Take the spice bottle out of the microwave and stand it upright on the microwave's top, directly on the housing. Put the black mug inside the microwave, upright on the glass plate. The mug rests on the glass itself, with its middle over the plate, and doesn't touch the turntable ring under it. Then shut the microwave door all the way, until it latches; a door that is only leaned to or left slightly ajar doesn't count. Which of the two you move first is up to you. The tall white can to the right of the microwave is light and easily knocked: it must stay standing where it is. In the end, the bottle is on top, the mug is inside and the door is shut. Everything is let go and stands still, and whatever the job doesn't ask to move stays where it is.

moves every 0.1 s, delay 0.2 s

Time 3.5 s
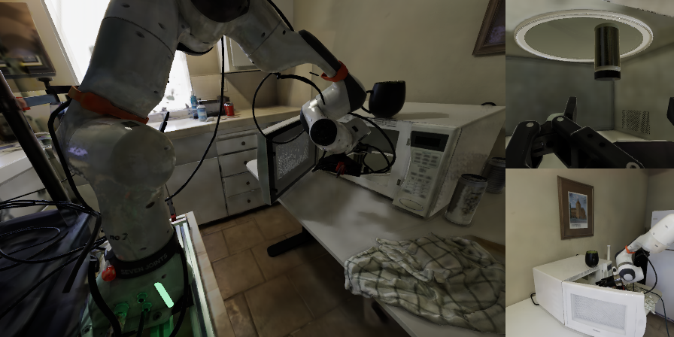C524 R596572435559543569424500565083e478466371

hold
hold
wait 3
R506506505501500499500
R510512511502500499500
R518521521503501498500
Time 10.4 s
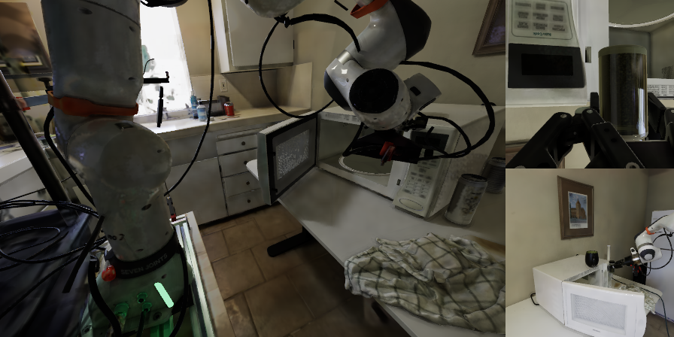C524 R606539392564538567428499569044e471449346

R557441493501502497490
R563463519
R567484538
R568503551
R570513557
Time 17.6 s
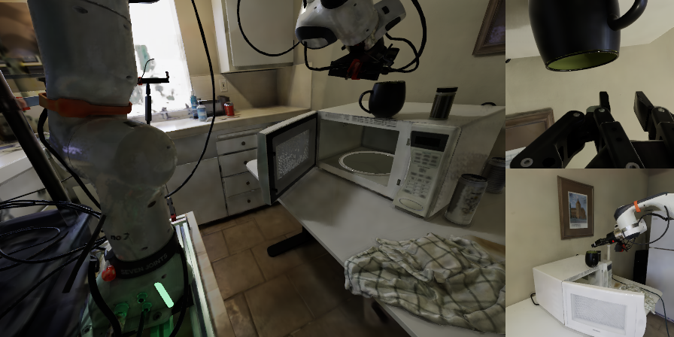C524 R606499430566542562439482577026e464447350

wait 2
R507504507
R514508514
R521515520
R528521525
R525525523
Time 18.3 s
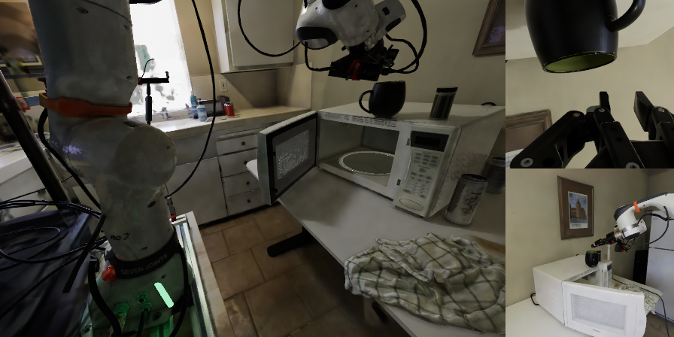C524 R606500431565542563438482576026e465448351

R520527519
R513525514
R509521510
R507511507
R507504505
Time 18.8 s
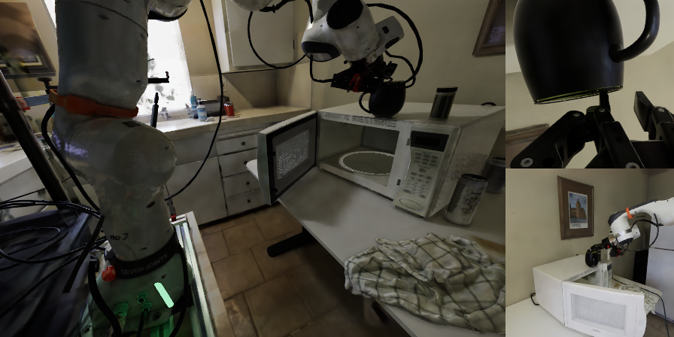C524 R610510436565543563438481576026e469452358

R507500505
R506500505
R506500505
R506500505
R506501504
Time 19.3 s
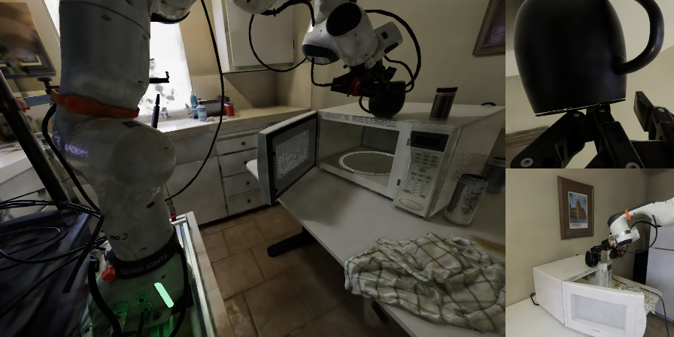C524 R610511436565543563438481577026e470453359

R505501503
R503501501
hold
hold
hold
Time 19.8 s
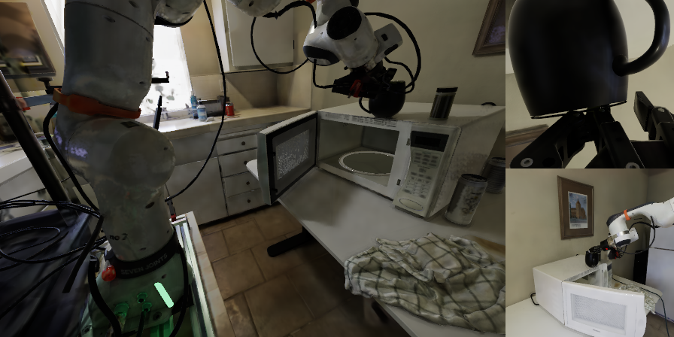C524 R612512438566542563438482576026e471454360

R499499498
hold
hold
hold
hold
hold
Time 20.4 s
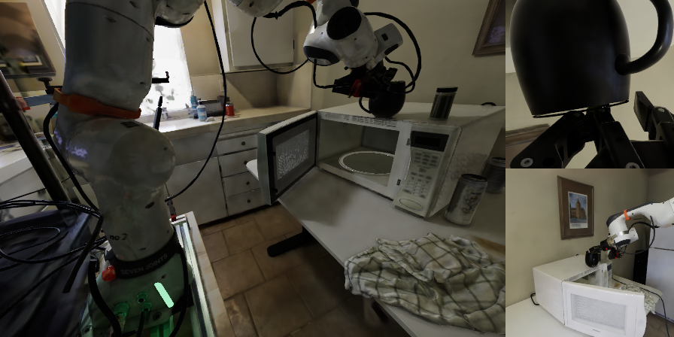C524 R612512438566542562438483577026e472455360

hold
R498500500500500500474
R498499500500500500474
R498499500500500500476
R499499500500500500485
R499500500500500500492
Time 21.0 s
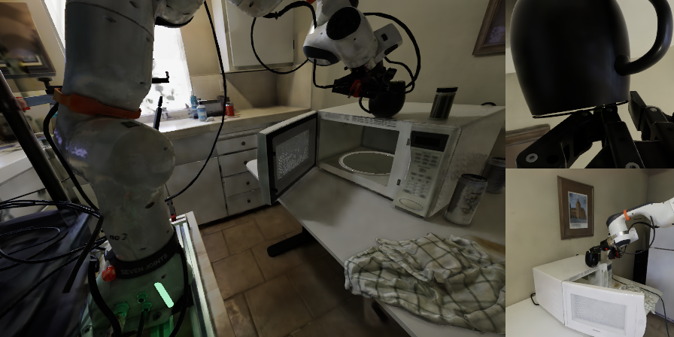C524 R612512438566542562439483577011e471455360

R499500500500500500492
R499500500500500500492
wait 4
R496490498
R493480497
R475479489
R457479482
R441484476
R431488472
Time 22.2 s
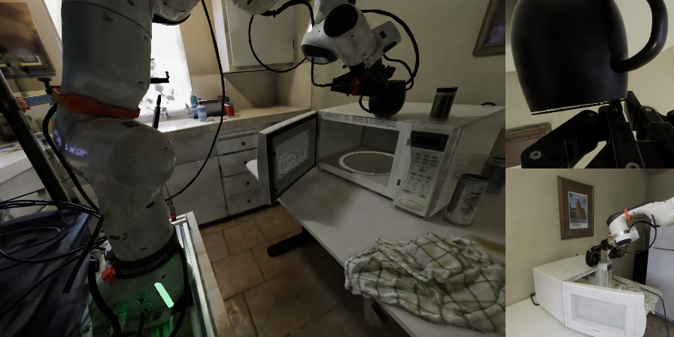C524 R610510436567542561439484578007e469453358

R430504472502496499493
R434518473502495499493
R451538480502495498493
R468552488503494497493
R483560497504494496493
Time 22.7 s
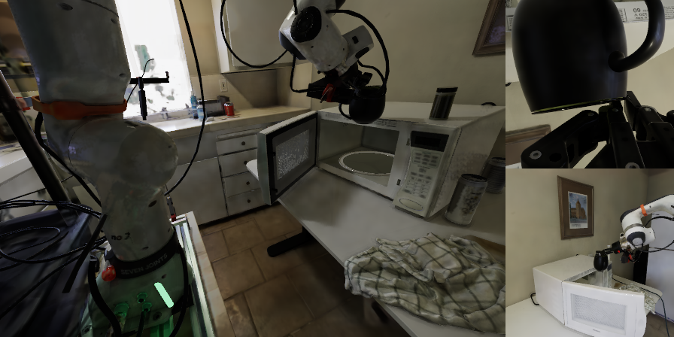C524 R588515428566543561440483578006e460445345

R496565499505495495494
R503567500504496494493
R507568501504496494494
R512567506504496494493
R517566511504496495494
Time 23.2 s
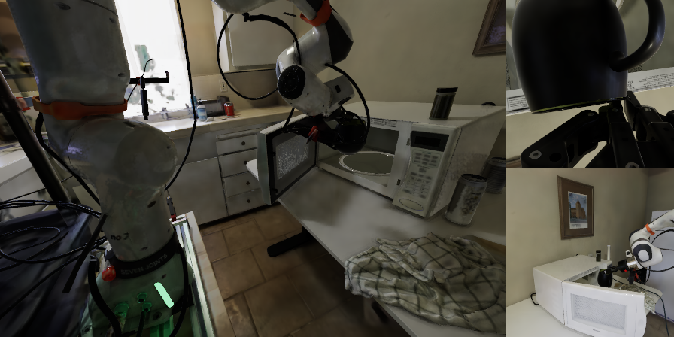C524 R577542426563541566435482573006e461446346

R530554523504497495494
R541544533503498496494
R553525543503499496494
R560511550503499496494
R557501547503500497494
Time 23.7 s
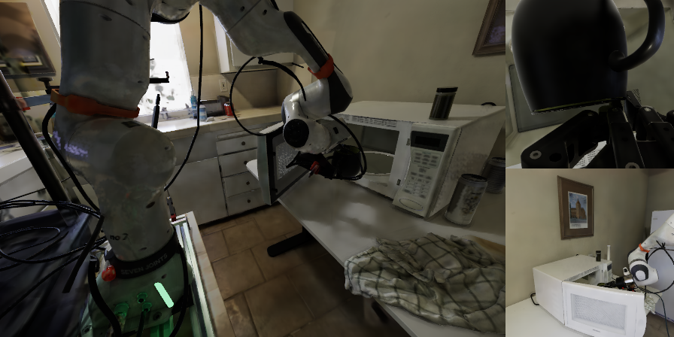C524 R579567431561538570431482570006e471454360

R552498539503501499494
R539497524
R529497513
R521496506
R517495502
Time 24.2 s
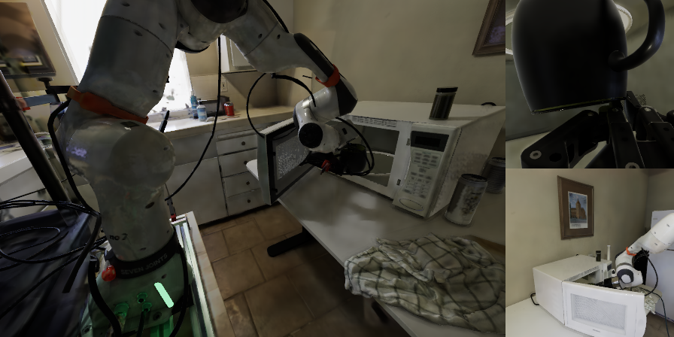C524 R592570445561536571430484569006e477465371

R515494502
R514493502
R512494502
R508497502
R503500502
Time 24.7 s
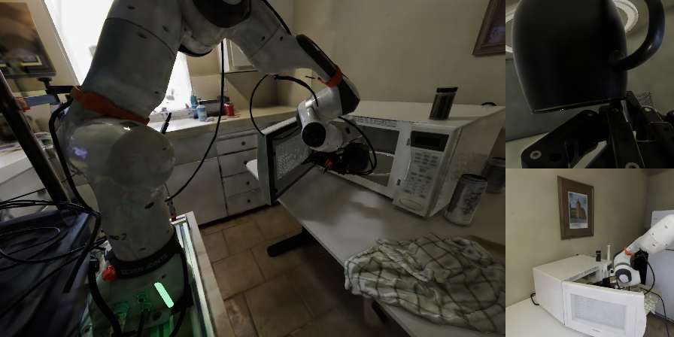C524 R595569445562536570431483570006e479467372

R499502502
R498502501
R498501500
hold
hold
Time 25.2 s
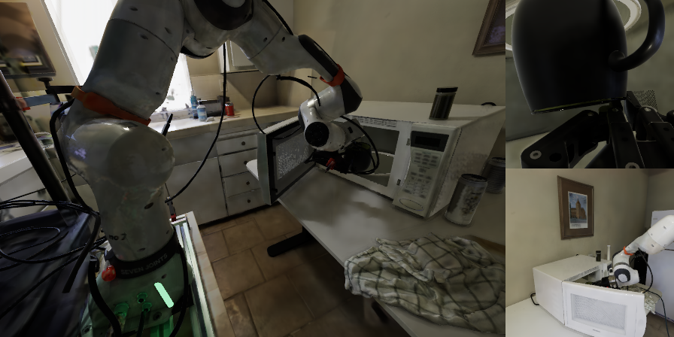C524 R597569446561535570431482570006e480468372

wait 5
R506499507
R514499514
R522499524
R528502531
R532506535
R534509537
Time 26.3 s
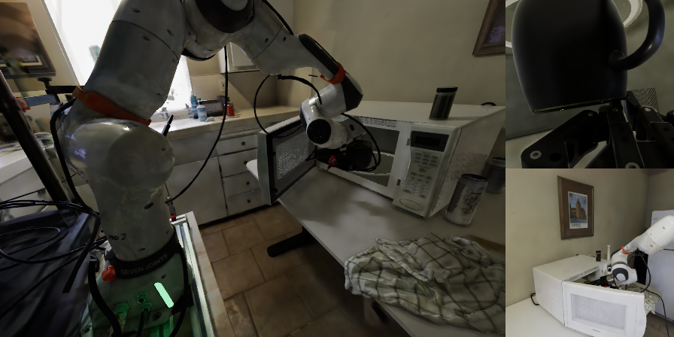C524 R599567449562535571430482570006e481470374

R533514535
R531517532499500501494
R525521526498500501494
R520523521497500502494
R516523517497500502494
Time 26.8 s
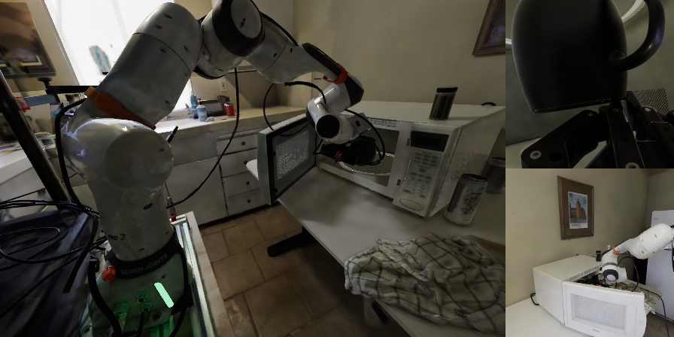C524 R609568459561536571430482569006e485480379

R513522516497500502494
R510516512
R507512510
R504508507
R502506506
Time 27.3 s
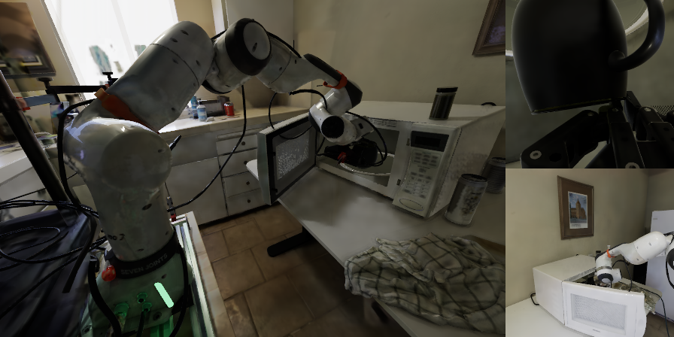C524 R614574463560540569431483570006e489489382

R501505505
R500505505
R500506504
R500505503
R500503501
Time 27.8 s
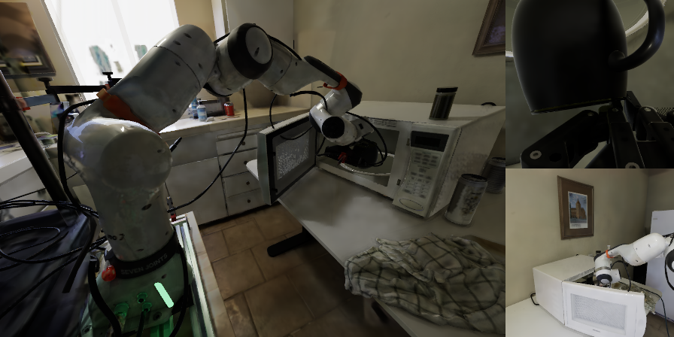C524 R614574464560540569431483570006e490491382

R500503500
R499503499
R499503499
R499503499
R499503499
R499503499
R499503499
R499503499
R499503499
R499503499500500501518
R499503499500500501518
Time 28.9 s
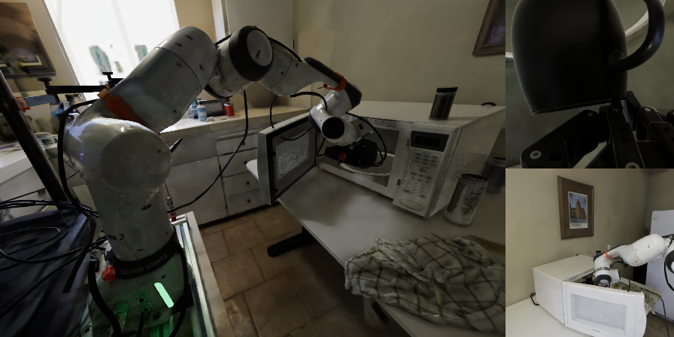C524 R615575465560540569431483570006e490492382

R499503499500500501517
R499501499500500500509
hold
hold
hold
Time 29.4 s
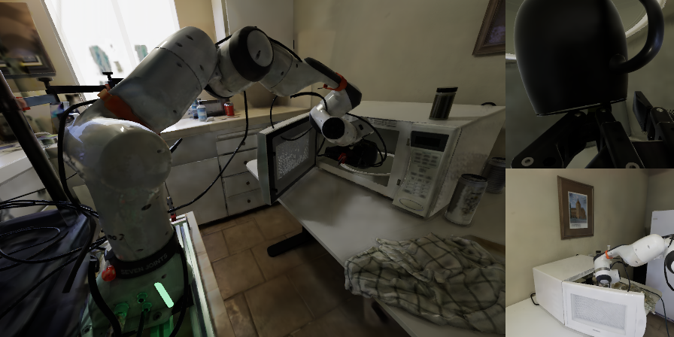C524 R615575465560540569431483570024e490491382

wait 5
R497494497501500499500
R495487495502500499500
R488482487504500497500
R481478479506500495500
R472477469505500495500
R464476461503500496500
R454475452501499497500
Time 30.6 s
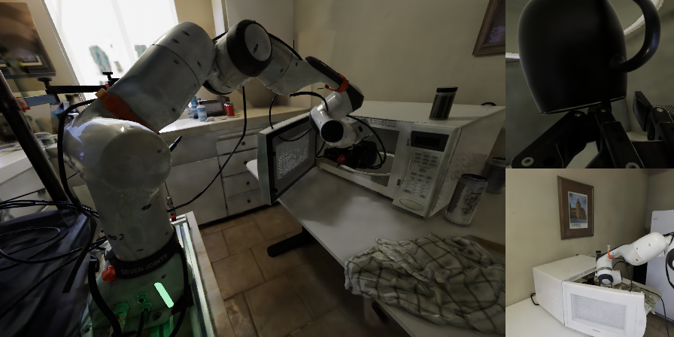C524 R613574462561537570431481570024e489487381

R445474445
R438468440500499498500
R432462438499498498500
R433442454495494499476
R435425470491490500476
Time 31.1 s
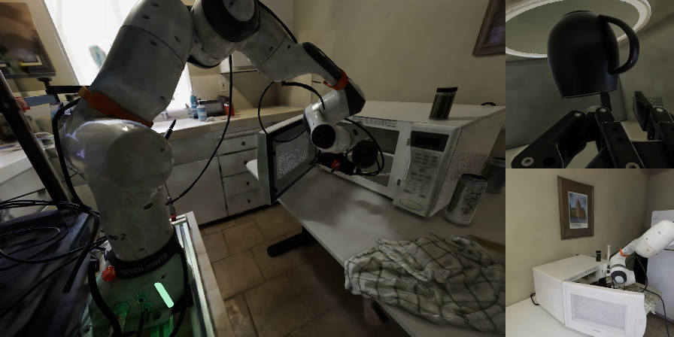C524 R600572446561537570430483570024e481471373

R442411489488486500479
R449405500486485501487
R454412505486486501500
R457423506487488502500
R455440505488490502500
